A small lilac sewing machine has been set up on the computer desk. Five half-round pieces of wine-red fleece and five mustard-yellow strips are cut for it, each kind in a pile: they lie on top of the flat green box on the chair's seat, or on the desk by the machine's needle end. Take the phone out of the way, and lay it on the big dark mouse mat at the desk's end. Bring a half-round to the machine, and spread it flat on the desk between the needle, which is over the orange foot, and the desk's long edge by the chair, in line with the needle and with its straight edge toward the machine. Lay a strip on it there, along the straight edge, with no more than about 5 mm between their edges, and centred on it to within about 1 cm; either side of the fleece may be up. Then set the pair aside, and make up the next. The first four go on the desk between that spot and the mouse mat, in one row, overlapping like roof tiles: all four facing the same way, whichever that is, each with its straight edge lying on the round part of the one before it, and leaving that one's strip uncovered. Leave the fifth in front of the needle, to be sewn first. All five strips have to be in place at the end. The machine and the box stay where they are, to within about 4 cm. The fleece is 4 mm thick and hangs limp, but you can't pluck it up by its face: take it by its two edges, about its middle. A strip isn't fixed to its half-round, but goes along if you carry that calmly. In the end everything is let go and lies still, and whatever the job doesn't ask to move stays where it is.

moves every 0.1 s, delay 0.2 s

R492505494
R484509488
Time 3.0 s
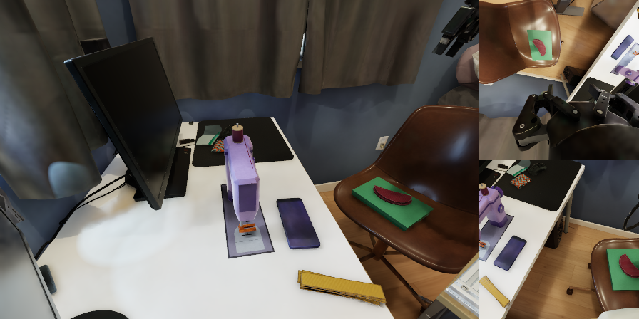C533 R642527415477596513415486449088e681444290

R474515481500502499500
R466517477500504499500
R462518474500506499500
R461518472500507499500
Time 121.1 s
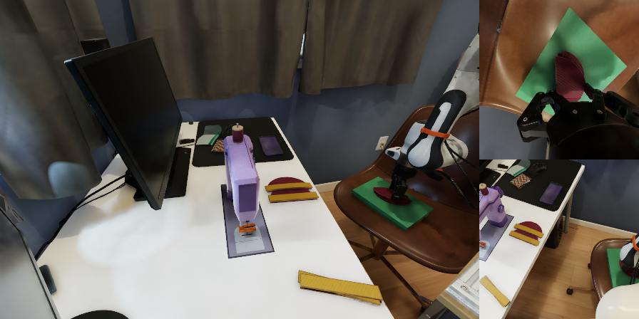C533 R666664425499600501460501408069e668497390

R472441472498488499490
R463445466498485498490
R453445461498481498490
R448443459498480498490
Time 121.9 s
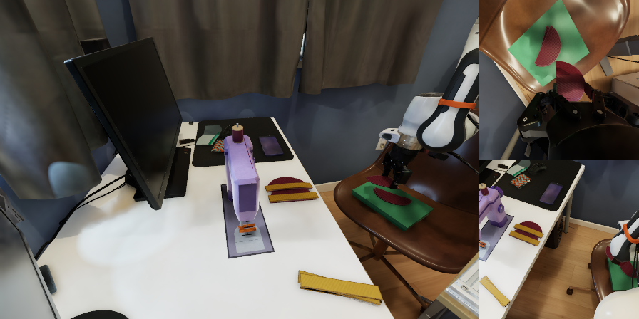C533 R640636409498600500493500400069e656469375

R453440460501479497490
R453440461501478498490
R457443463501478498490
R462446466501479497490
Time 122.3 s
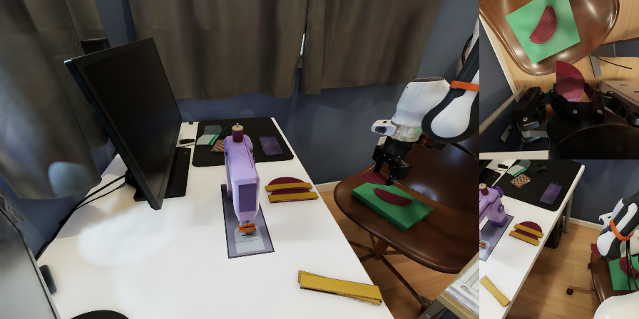C533 R623622398498600499516499401069e651457361

R470453470501480497490
R475458474502480497490
R477464476502480498490
R477468477501480498490
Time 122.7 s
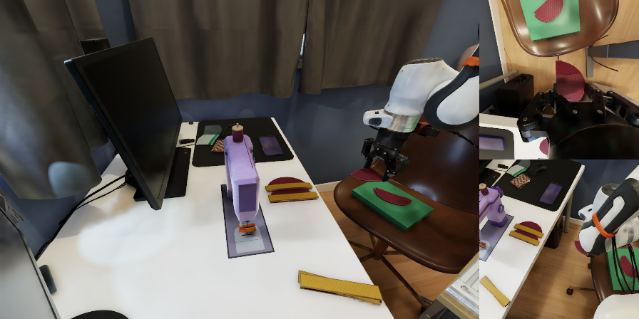C533 R608610388498600499538500408069e650449348

R476471477501480498490
R474473477501480498490
R472476477502480498490
R470478476502480498490
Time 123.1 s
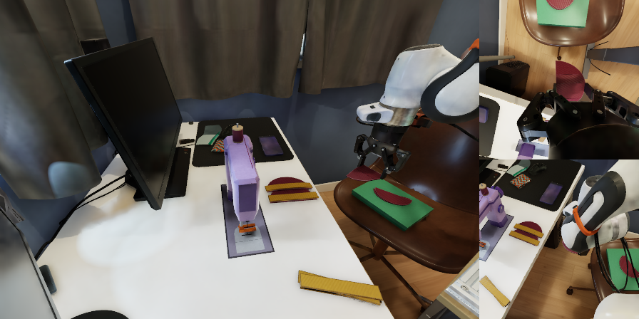C533 R598602379498600499560500420069e648444337

R467481476501479498490
R465482476501479499490
R462484477501480499490
R460487477501480499490
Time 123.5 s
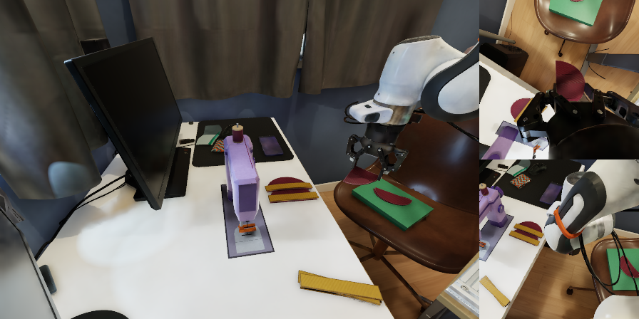C533 R588598371499600500576501436069e646443331

R459489477500480499490
R459492477500479499490
R458495477500479499490
R457498476499479499490
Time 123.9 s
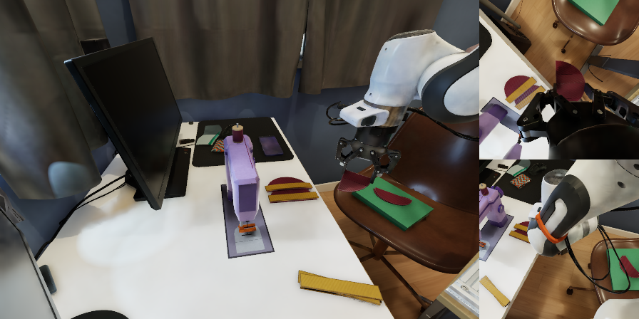C533 R577596364499600501589501454069e644443329

R455500475499479499490
R454501475498479499490
R454501475498479499490
R454501475498479499490
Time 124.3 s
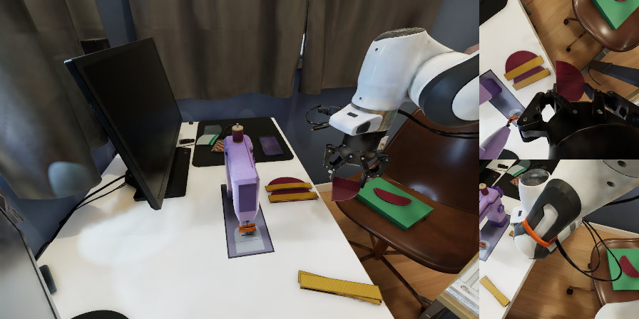C533 R567595357499600502596501472069e641445332

R454501475499479499490
R454501475499480499490
R455507476499481498490
R456513477499483498490
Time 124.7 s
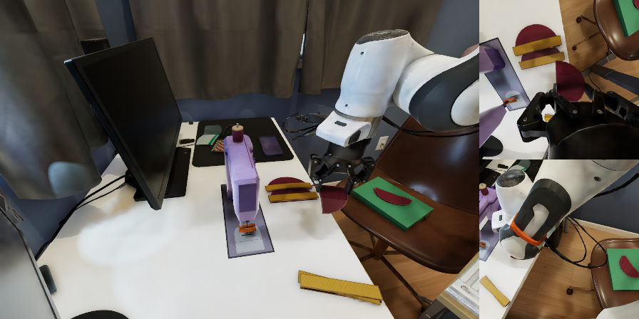C533 R553596348498600501600502496069e635448337

R464526483499487498490
R473535490499491498490
R483532496499496498490
R488531499
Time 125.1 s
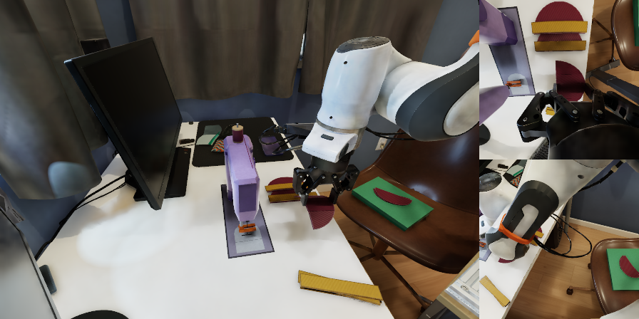C533 R545600342499600501599501512069e629453342

R489526500
R490522500
R489519499
R489514499501503502490
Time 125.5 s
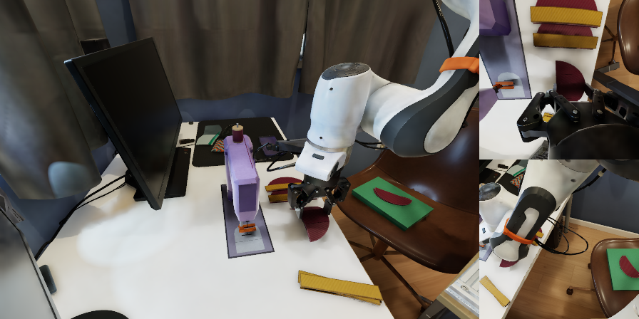C533 R545609342502600499599498515069e623459348

R490511500501503502490
R490510500501503502490
R490509500501503502490
R490510500501503502490
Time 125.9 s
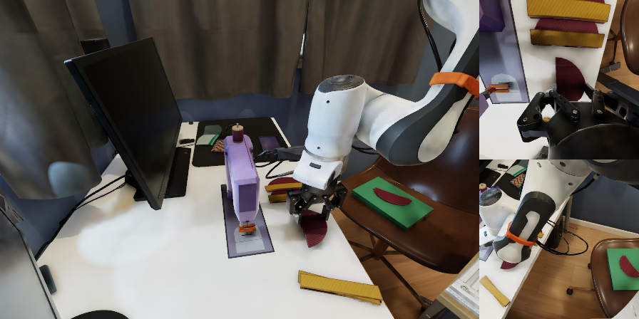C533 R544613342502600499599499515069e620462349

R491510500501503502490
R491508500501503502490
R491505500501503502490
R491503500501503502490
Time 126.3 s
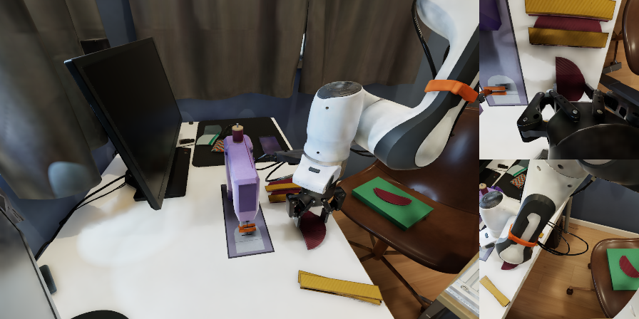C533 R544615342501600499599499515069e619463350

R491501500501503502490
R491500500502503502490
R493500500501502501490
R495500499
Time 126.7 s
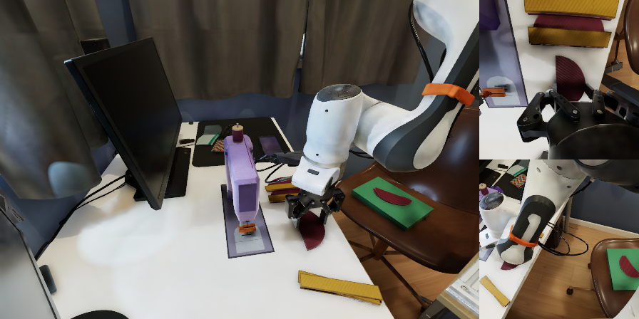C533 R543616342500600499599500514069e618464350

R498500500
hold
hold
hold
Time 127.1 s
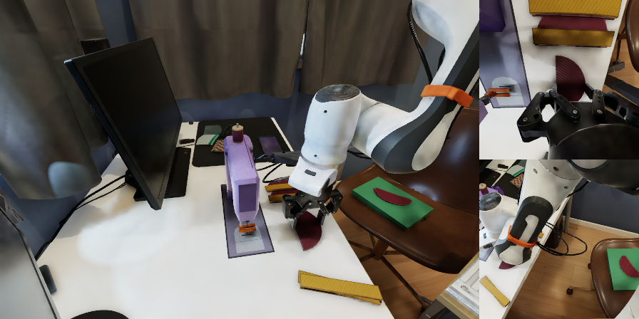C533 R542616342500600500599500513069e617464349

hold
hold
hold
R500499499500500500520
R500498499500500500520
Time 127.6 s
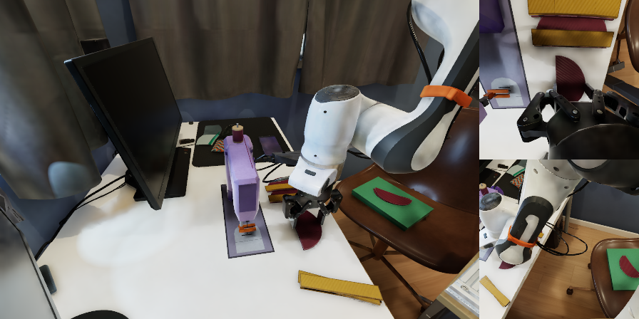C533 R542616342500600500599500513069e617464349

R500487499500500500519
R500477499500500500509
R502467494500503500500
R505461490500506499500
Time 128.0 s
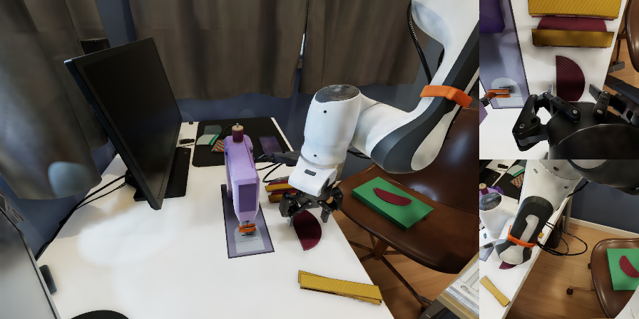C533 R541615342499600499599501512089e618463349

R512465487501513498500
R517471484501518497500
R520479482502524496500
R520484481502526496500
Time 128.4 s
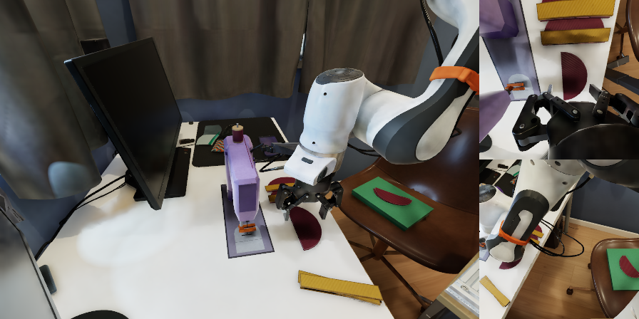C533 R538607338497600498600503501089e621460346

R518488479502528496500
R517489480501528497500
R517491481502528497500
R517492483502528497500
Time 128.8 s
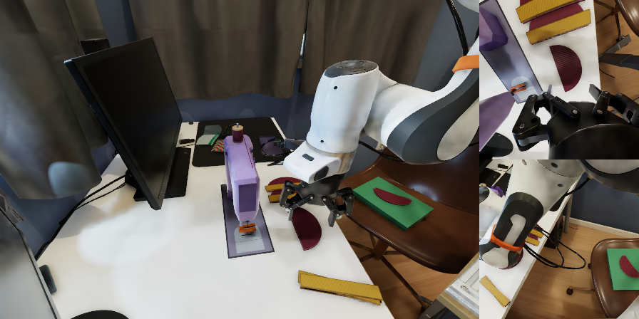C533 R540604331498600498596501471089e622456340

R516492483502529497500
R515492483502529498500
R514492483502529498500
R514492483502529499500
